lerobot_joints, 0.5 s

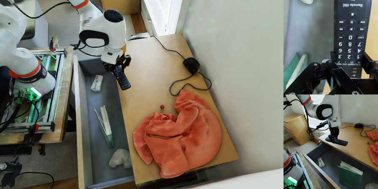R joints -10 3 13 -153 0 154 71, 401 24 64, -6 1 -100, 93 36 -5, 49. Camera 479 -539 843, 4 47 -88, 100 -6 1
{"j1.pos": -10.2, "j2.pos": 2.8, "j3.pos": 13.4, "j4.pos": -153.4, "j5.pos": 0.3, "j6.pos": 154.3, "j7.pos": 71.2, "grip.pos": 56}

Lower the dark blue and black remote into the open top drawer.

{"j1.pos": -9.9, "j2.pos": -10.9, "j3.pos": 14.1, "j4.pos": -170.2, "j5.pos": 7.4, "j6.pos": 158.3, "j7.pos": 92.1, "grip.pos": 10}
